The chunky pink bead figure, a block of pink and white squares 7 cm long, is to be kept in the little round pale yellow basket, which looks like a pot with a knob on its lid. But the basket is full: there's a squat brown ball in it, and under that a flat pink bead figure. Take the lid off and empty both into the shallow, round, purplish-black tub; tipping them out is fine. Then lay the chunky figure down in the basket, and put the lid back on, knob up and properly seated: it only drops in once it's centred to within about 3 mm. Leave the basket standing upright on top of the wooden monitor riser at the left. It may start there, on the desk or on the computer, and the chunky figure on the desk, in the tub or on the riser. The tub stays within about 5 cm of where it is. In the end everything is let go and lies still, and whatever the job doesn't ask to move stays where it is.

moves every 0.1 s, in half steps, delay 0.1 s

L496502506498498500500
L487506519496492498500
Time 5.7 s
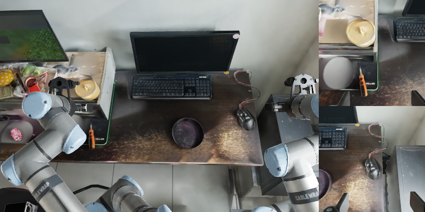C560 R602712371502588548600500497088 L411717378503589545600498498088

L473512544492484498500
L461520574488474497500
L451532605486464497500
L449546635484456497500
L454562659484452499500
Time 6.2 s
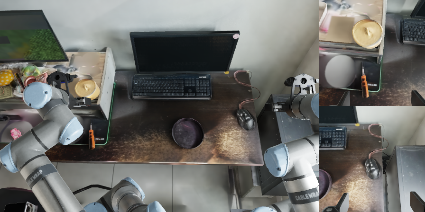C560 R602712371502588548600500497088 L406719385500591541600496508088

L465574674486448499500
L481582679490448501500
L495584672494452504500
L505578651496458504500
L509562615498468504500
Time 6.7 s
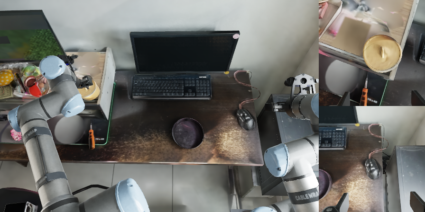C560 R602712371502588548600500497088 L401730410491594533594498533088

L509542577500480504500
L505524544500488502500
L502512524500494502500
L501504512
L500502506
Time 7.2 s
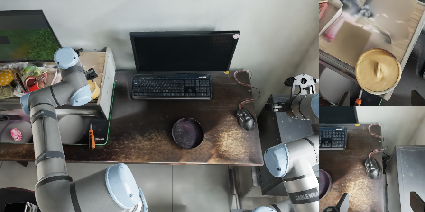C560 R602712371502588548600500497088 L402736421486594531590499543088

L500500504
hold
hold
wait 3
L498508506500500500490
L493516512500500500490
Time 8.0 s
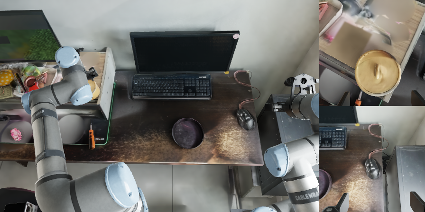C560 R602712371502588548600500497088 L402737422485594531590500544088

L491524517500502500479
L489530521500502500479
L487534523498502500475
L486534525498502500479
L486536525498502500476
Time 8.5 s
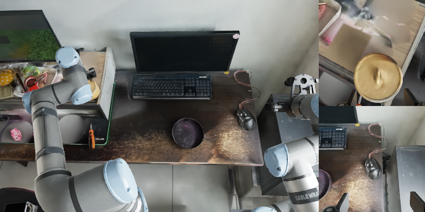C560 R602712371502588548600500497088 L401739425485594531590500543069

L486534525498502500479
L486534527498502500476
L486534527498500502479
L487536523498500502481
L489538519500500502484
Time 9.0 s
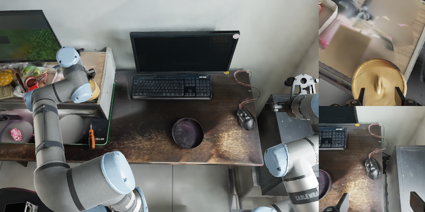C560 R602712371502588548600500497088 L399745429486594530591500543043

L493538514500500500491
L496540508500500500494
L498536504
L500532502
L500530500
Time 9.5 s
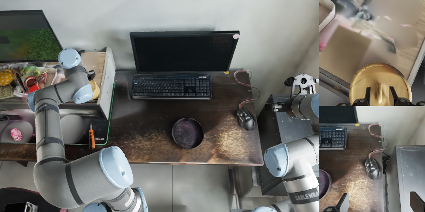C560 R602712371502588548600500497088 L398750431485594530590501543030

L500522498500500500470
L500516498500500500470
L500510498500500500470
L500508498
L500506498498500500481
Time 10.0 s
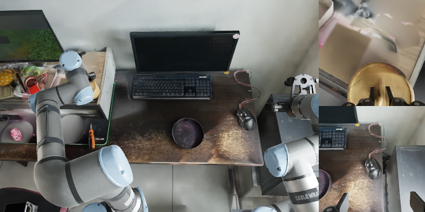C560 R602712371502588548600500497088 L398752431485594530590501543014

L500504498498500500493
L500504498498500500493
L500504498498500500493
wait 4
L500494498
L500486498
L500478498
L500470500
L500464500
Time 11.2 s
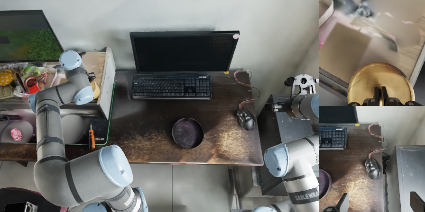C560 R602712371502588548600500497088 L398752431485594529590501543008

L500460500
L500458500
L500458500
L500466502
L500474502
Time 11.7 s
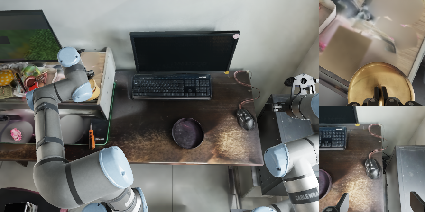C560 R602712371502588548600500497088 L398747431485594529590501543008

L500482502
L500488500
L500490500
L500492500
L500494500
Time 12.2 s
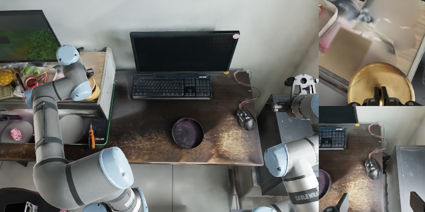C560 R602712371502588548600500497088 L398745431485594529590501543008

hold
hold
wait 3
L499500512500502500493
L495494548500506500493
L490488596498514500493
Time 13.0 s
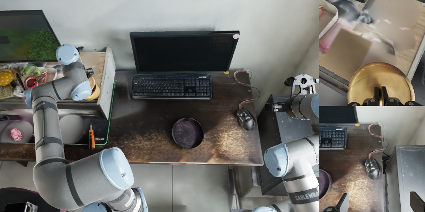C560 R602712371502588548600500497088 L398744431485594530591501542008

L487486649498520500493
L486490692496526502493
L489498716496528502493
L494510718496530502493
L500520696496526502493
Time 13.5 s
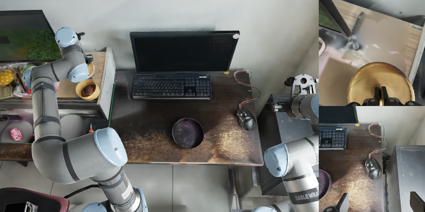C560 R602712371502588548600500497088 L396742453487594530594502533008

L502524654496522502493
L504520602498514500493
L502516560498508500493
L502510532
L501508514
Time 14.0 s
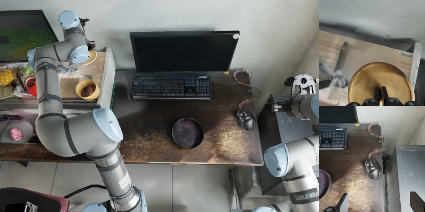C560 R602712371502588548600500497088 L396744474489595530597503523008

L501506508
L502504504
L502504502
hold
hold
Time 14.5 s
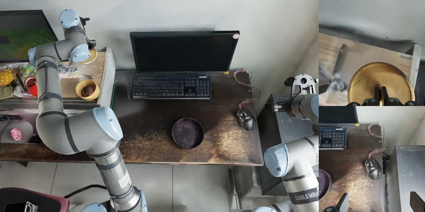C560 R602712371502588548600500497088 L396745476490595530597503523008

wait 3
L498510498
L498520498
L498528498
L498534500
L498536500
L498540500
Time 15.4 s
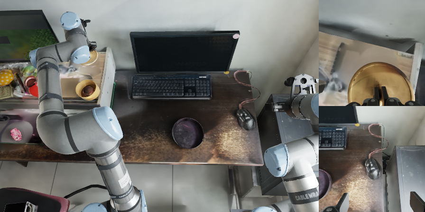C560 R602712371502588548600500497088 L396748476490595530597503523008

L498542500
L498542500
L498542500
L498542500
L498542500
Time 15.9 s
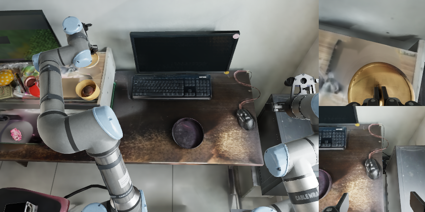C560 R602712371502588548600500497088 L396754476490595530597503523008

L498542500
L498542500
L498542500
L498540500
L498536500
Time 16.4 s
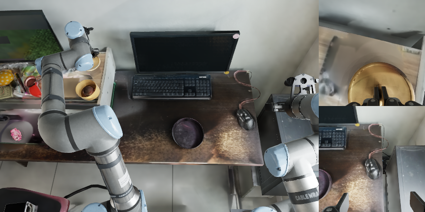C560 R602712371502588548600500497088 L396760476490595530597503523008

L498532500
L498528500
L498520500500500500519
L498514500500500500519
L498508500500500500519
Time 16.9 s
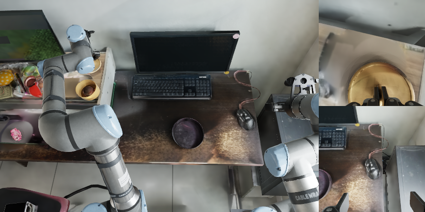C560 R602712371502588548600500497088 L396764476490595530597503523008

L498504500500500500519
L498502500500500500512
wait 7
L502490500
L502482500
L502472502
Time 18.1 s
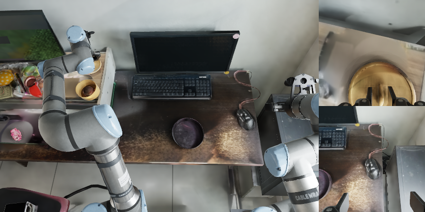C560 R602712371501588548600500497088 L396765476490595530597503523026

L500466502
L500460502502500500506
L500458500502500500506
L500458500502500500515
L502456500502500500515
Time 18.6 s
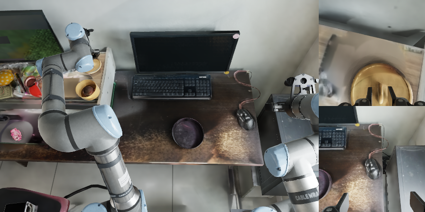C560 R602712371501588548600500497088 L396761476490595530597503523028

L500456500500500500520
L500456500500500500518
L500466500500500500512
L500474500502500502509
L500482500
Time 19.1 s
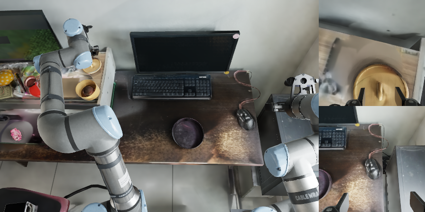C560 R602712371501588548600500497088 L396756476490595529597503522048

L500488500
L500490500
L502492500
L502496500
hold
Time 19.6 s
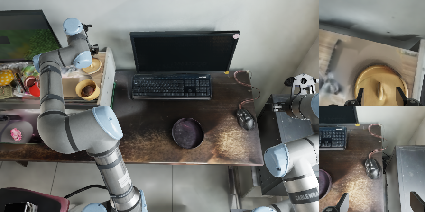C560 R602712371501588548600500497088 L396754476489595530597504523050

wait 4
L500502492496504502500
L504504470485512509500
L508506438469526522500
L512502399450544535500
L515490363431562548500
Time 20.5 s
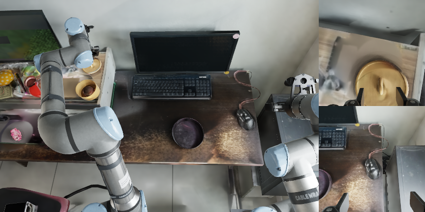C560 R602712371501588548600500497088 L397755472487596526598509518050

L515472331414580557500
L512450308400594560500
L506424302390604561500
L502400308384608559500
L497382327384606553500
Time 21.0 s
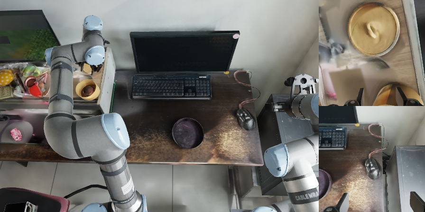C560 R602712371501588548600500497088 L399751448463593493589533468050

L495376353391598545500
L495384387405582538500
L497406422428562528500
L497436452453540517500
L500462474471524510500
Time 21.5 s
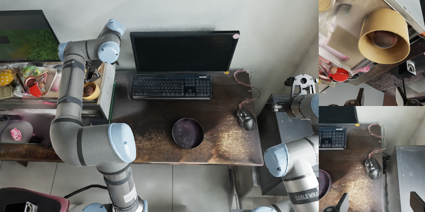C560 R602712371501588548600500497088 L399735426435571473554519418050

L499478488486512505500
L500488494494506502500
L500494498
L500496500
hold
